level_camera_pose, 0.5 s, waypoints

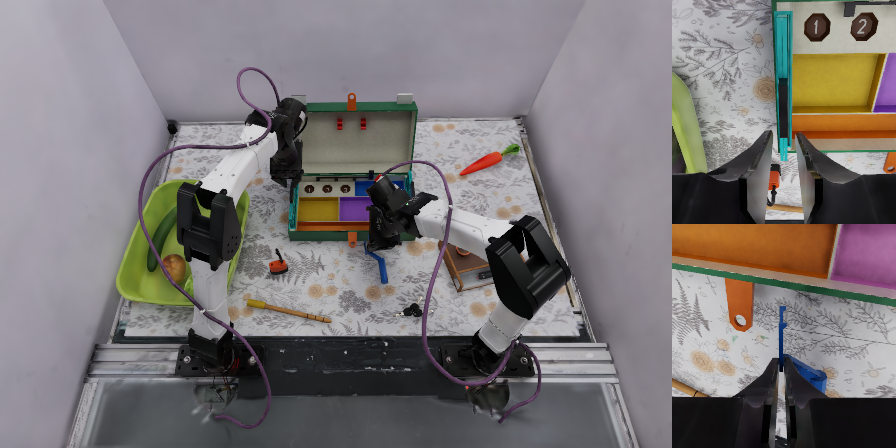R 64 899 476, -31 89 33, 95 30 8, 3. L -140 829 627, -1 94 34, 100 1 -2, 20. Camera 972, -2 86 52, 100 3 0
R516725369469589533595530508003 L465707407499594534600501498020

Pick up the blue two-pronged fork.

R516732369471590532596529507000
